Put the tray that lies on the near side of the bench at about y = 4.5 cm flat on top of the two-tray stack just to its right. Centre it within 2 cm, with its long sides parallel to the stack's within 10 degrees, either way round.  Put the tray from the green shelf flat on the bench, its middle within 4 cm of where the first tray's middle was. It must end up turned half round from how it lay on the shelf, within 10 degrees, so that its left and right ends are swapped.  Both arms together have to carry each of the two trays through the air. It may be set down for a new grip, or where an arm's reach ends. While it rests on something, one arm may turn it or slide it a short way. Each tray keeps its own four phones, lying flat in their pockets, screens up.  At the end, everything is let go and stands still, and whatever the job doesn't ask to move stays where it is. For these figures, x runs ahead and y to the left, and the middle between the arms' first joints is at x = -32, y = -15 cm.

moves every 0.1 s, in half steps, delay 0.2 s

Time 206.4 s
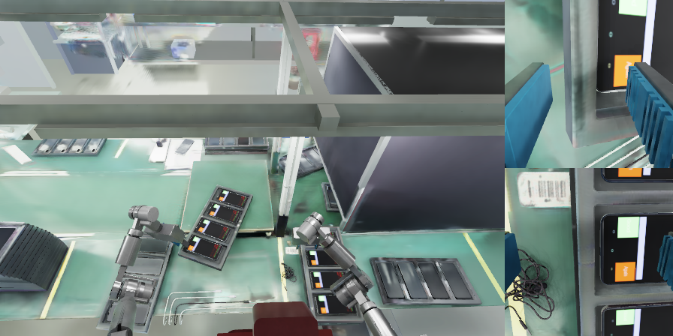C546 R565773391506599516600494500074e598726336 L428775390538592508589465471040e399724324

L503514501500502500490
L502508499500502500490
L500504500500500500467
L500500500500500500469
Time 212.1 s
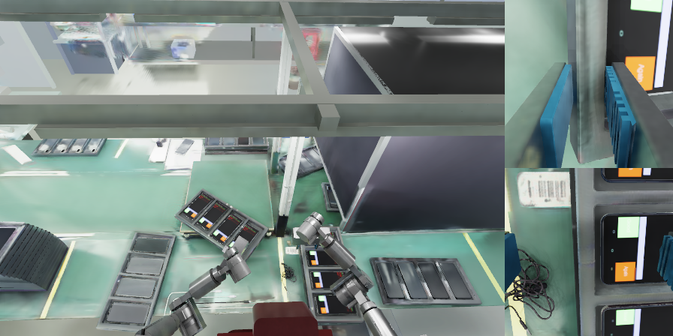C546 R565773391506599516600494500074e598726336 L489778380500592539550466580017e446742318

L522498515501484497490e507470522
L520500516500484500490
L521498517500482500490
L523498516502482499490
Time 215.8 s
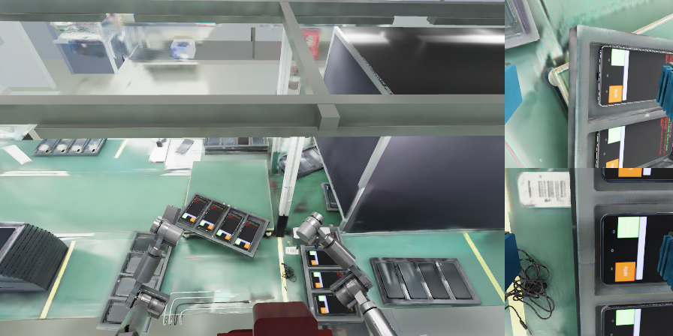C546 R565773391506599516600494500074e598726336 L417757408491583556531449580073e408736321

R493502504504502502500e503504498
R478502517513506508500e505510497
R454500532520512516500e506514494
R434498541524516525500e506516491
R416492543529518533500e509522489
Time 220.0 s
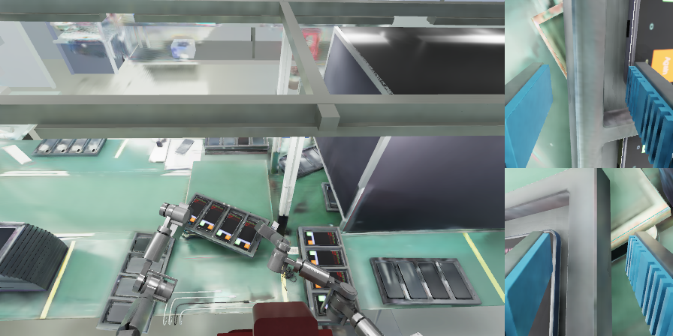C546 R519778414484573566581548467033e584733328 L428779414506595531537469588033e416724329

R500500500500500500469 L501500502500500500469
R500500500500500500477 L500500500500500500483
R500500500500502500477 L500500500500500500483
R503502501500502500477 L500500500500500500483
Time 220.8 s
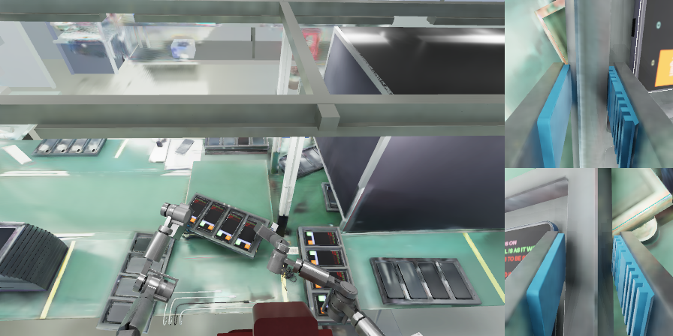C546 R519777414484573566581548467024e584732329 L428778413506595530537470588018e416724330

R499476498 L499474498
R500482500 L497480499
R500494500 L500492500
hold
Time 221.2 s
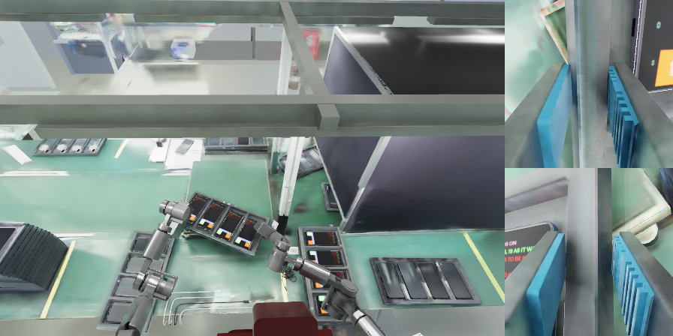C546 R519773414484573566581548467024e584731330 L428774413506595530537470588018e416723330

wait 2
R503498498500498500490 L501500490501496502490
R506500494500494500490 L505500478
R504502492 L506504472500496500490
R504500492500494500490 L504502473500494500490
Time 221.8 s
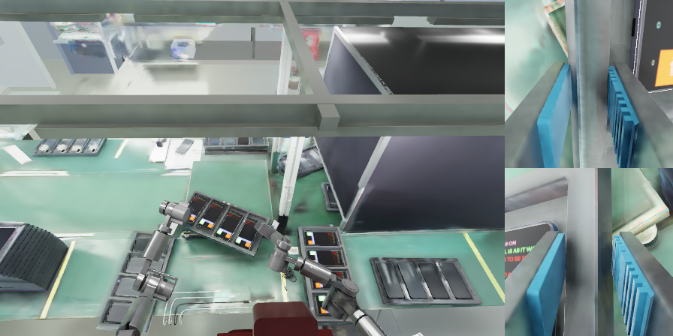C546 R520772413483573566582548468024e586731330 L429773410505595531536470588018e416725329

R504500492500494500490 L504502473500494500490
R506502494500494500490 L504502473500494500490
R504502492 L504502473500494500490
R504500492500494500490 L504502473500494500490
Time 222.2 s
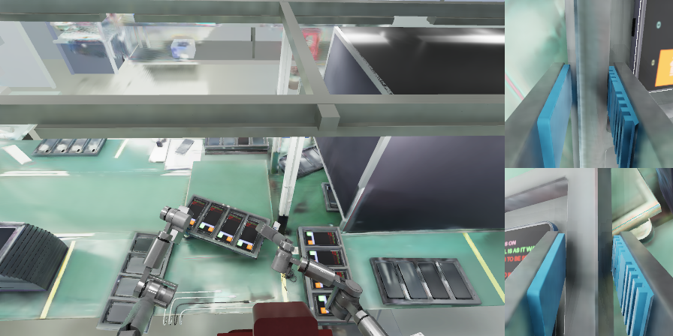C546 R521773411480573565583548472024e589733330 L430773405504595531532469590018e415731326

R504500492500494500490 L506502472500494500490
R504502492500494500490 L506502472500494500490
R504500492500494500490 L504502473500494500490
R506500494500494500490 L505502475500494500490
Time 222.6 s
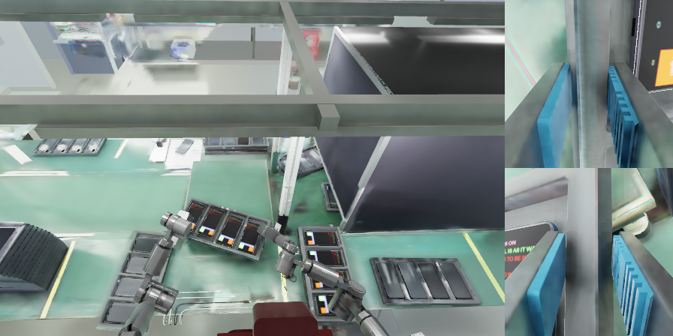C546 R521773409477573564584548476024e592734330 L431773399503595531528469591018e416735323

R504502492 L507502474498494501490
R504502492500496500490 L506502472498494501490
R503500493500494500490 L506502472500494500490
R503500493500494500490 L507502474500494500490
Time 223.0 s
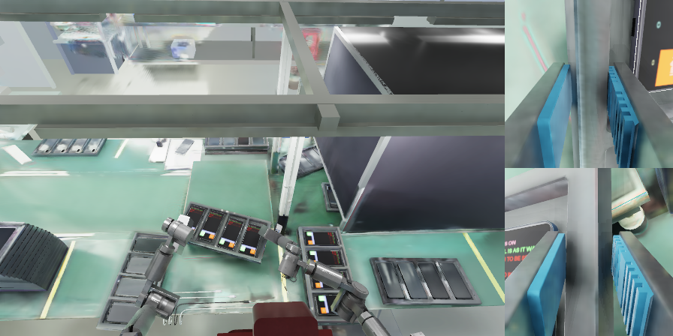C546 R522773408474574563585548479024e595736329 L432773393501595531524470592018e417739321

R504500492500494500490e504514492 L507502474500494500490
R504500492500494500490e503514491 L506502472500494500490
R502502492500494500490 L504502473500494500490
R503502493500494500490 L505500475500494500490
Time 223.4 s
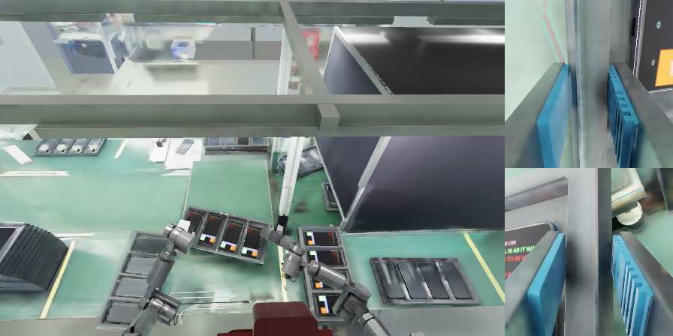C546 R523773406471574561586548483024e597738329 L434773387500595531520469593018e418743319

R503500493500494500490 L507500474500494500490
R503500493500494500490 L506502472500494500490
R504502492500494500490 L506502472500494500490
R504502492 L507502474500494500490
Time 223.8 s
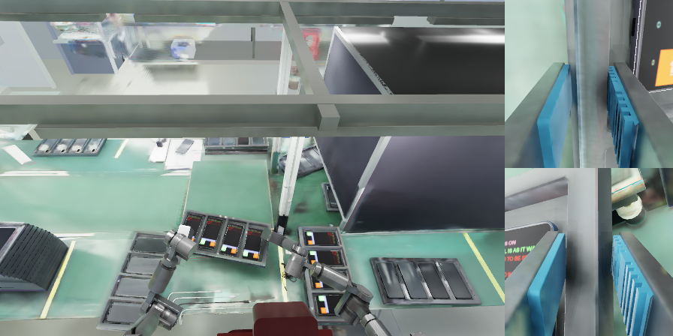C546 R523773404468574560587548487024e599739328 L435773382498595531516469594018e420746316

R502500492500494500490 L507502474500494500490
R502500492500494500490 L507502474500494500490
R503502493500494500490e500510493 L507500474499494498490
R503500493e499512491 L507500474497494499490
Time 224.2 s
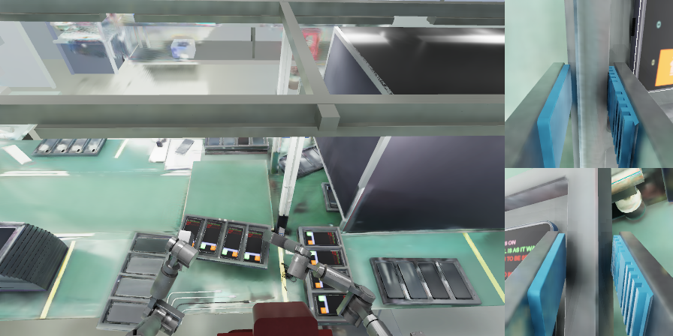C546 R524773402466574559587548491024e602740328 L437774376497595532512469594018e422748314

R502500492499494498490 L507502474498494501490
R500500493500494500490 L508502473500492500490
R502502492500494500490 L508500473500494500490
R502502492500494500490 L507500474500494500490
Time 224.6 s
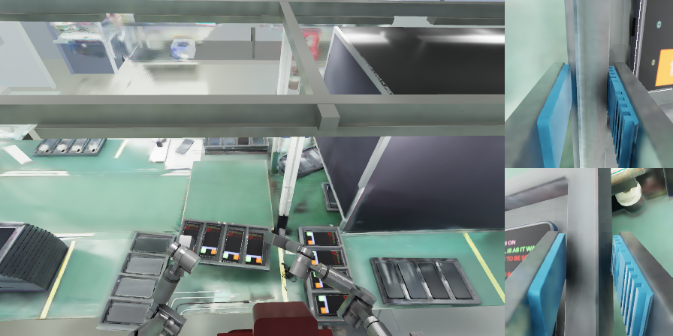C546 R524773401463574557588548495024e603741327 L438773371496595531508470595018e424750312

R501500494500494500490 L507502474500494500490
R502502492500494500490 L510504475500494500490
R502504492500494500490e501512490 L510504475500494500490
R500504493500494500490e498512489 L507504474500494500490
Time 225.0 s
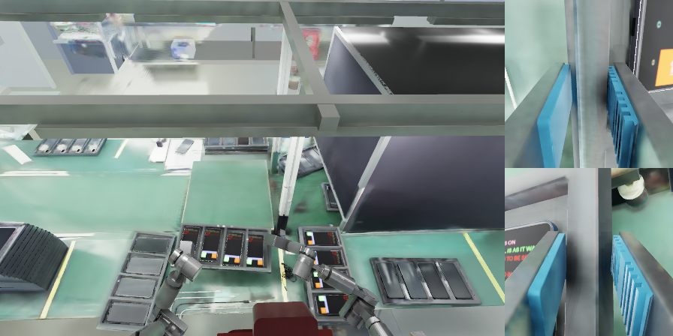C546 R525774399461574555588548499024e604742326 L440774365494595531504469595018e427753310

R500508493 L506508477500494500490
R500514493500496500490 L507514478500494500490
R500516493500494500490 L506516477500494500490
R501514494 L506514480500494500490
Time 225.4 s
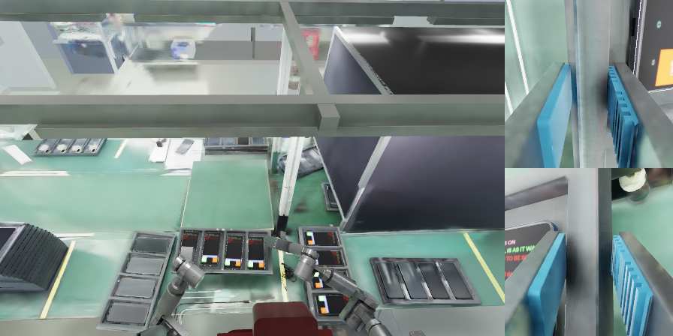C546 R525775397459574553588548502024e605744324 L442775360493595531500469595018e429755307

R499518496500498500490 L503520486
R501526497 L502526492
R502528499 L503528493
R500524500500498500490 L501526494
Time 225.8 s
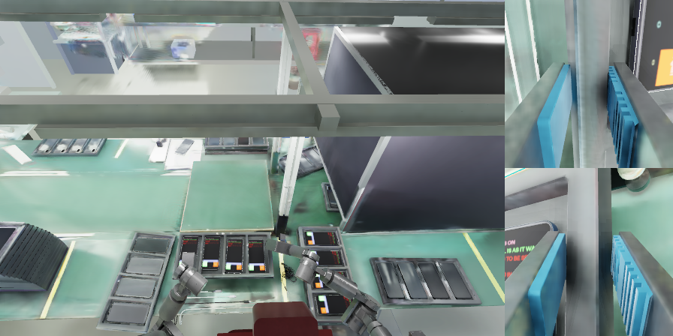C546 R525779396458574552588548504024e606746323 L443779357492595530497469595018e429758303

R500524500 L501528497
R500528500 L500528500
R500528500 L499528498
R500526500 L499528498
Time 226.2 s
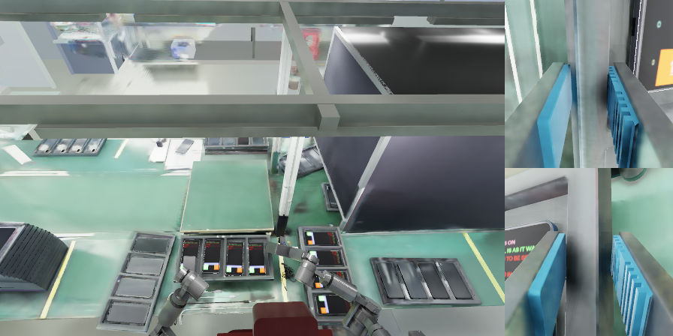C546 R525786396457574552588548505024e607748321 L443786356492595530497469595018e427761298

R498526501 L500528500
R499526503 L498528501
R499528503 L499528503
R499526503 L499526503
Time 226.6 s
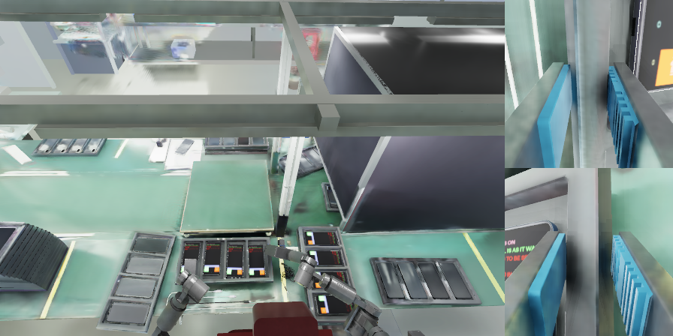C546 R525791396457574552588547505024e607750319 L443792356493595530497469595018e426763294

R499526503 L499526503
R499526506 L498528504
R499526506 L499528506
R499526506 L499526506
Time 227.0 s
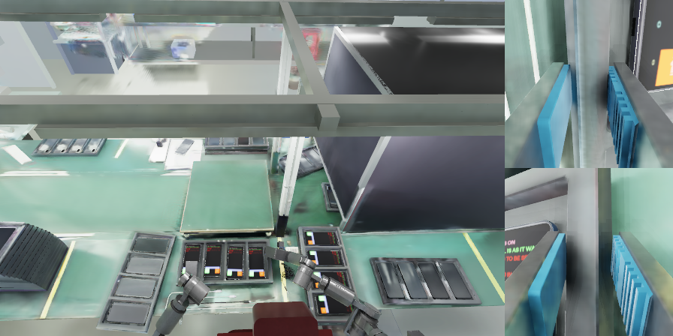C546 R525797397457574552588547505024e607751317 L443797357492595530497469595018e424764292

R499518503 L499518503
R501510502 L500510500
R498506501 L500508500
R498506501 L500508500
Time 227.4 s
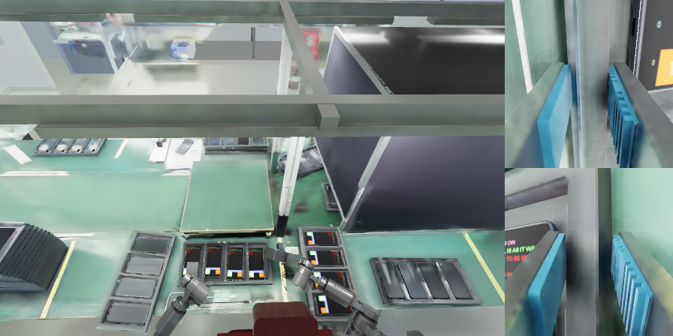C546 R525801398457574552588548505024e606752317 L443801358493595530497469595018e423765289

R502502499500500500514 L499502498500498500514
R501498497500500500508 L499498498500498500511
R502488496 L501488497
R506480491 L502476496
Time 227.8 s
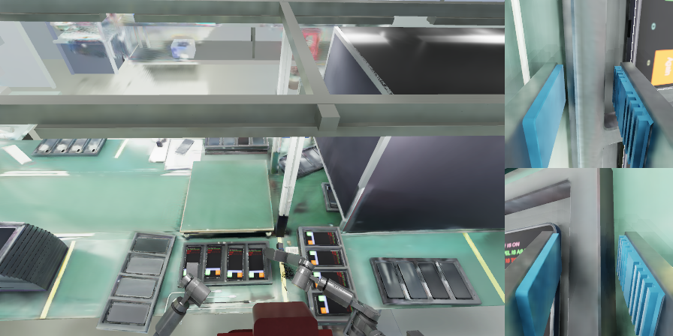C546 R525801398457573552587548505035e607752316 L443802358492595531496469595031e423765289

R506482494 L501478497
R504480495500500500540 L501480497500500500540e516498506
R504476495500500500540 L501476497500500500540e520498508
R502480496500500500519 L501478497500500500521
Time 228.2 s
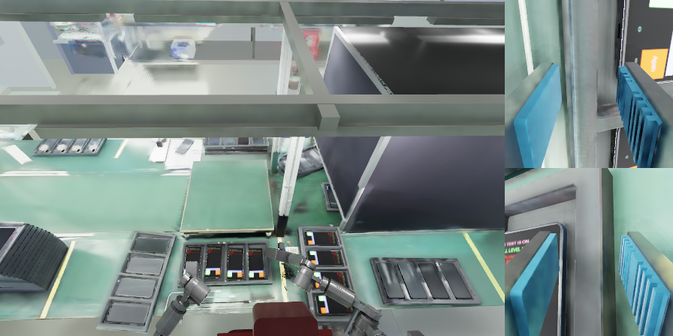C546 R526797397457574552588548505055e608751317 L443797357492595531496469595053e425764291

R501480497 L502478499500500500505
R502476499 L502476499
R502480499 L502480499
R499480498 L500478500
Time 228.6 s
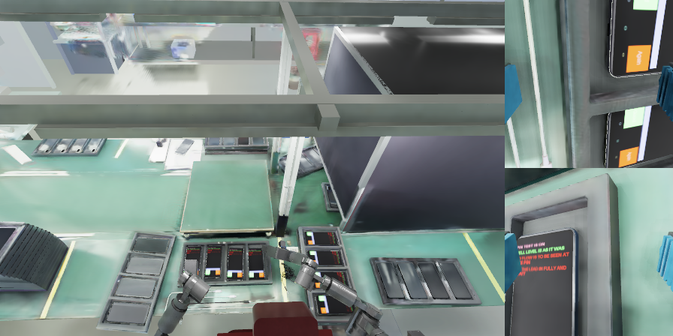C546 R527792397457573553588548504073e609751318 L443792357492595531495469595073e427763294

R499474498 L500474500
R500478500 L502478499
R500480500 L502480499
R499476498 L500476500
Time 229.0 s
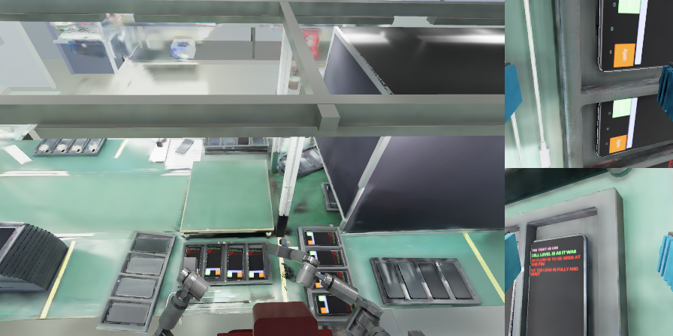C546 R527787397457573553588548504073e609749319 L442787357491595531495469595074e429762297

R500480500 L500478500
R500490500 L500490500
hold
hold
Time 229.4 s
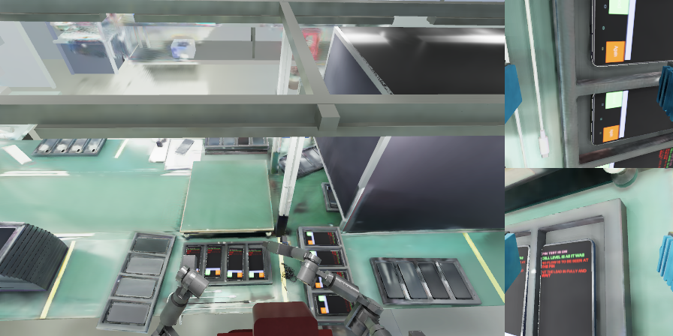C546 R527783397458573553588548504073e609748321 L443783357491595531495469595074e430760299

hold
hold
hold
hold
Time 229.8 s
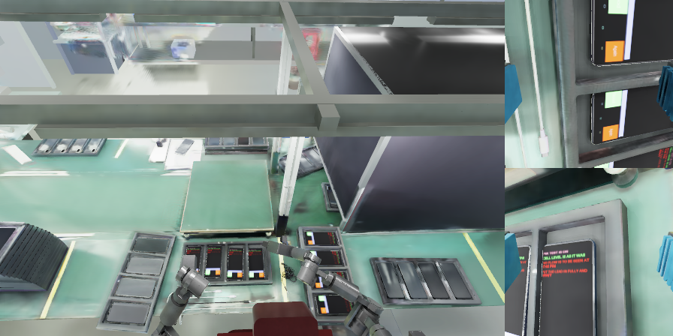C546 R527783397458573553588548504073e609748321 L443783357492595531495469595074e430760300

hold
hold
hold
hold
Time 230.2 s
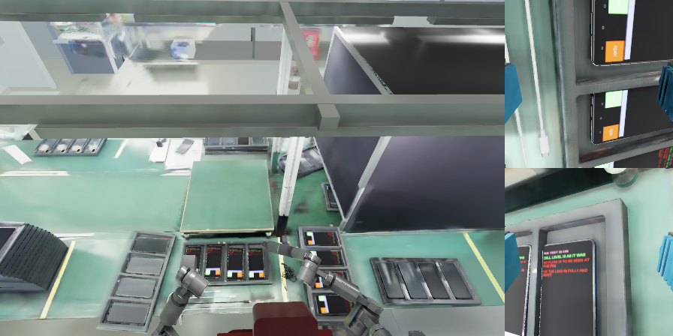C546 R527783397458573553588548504073e609748321 L443783357492595531495469595074e430760300

hold
hold
hold
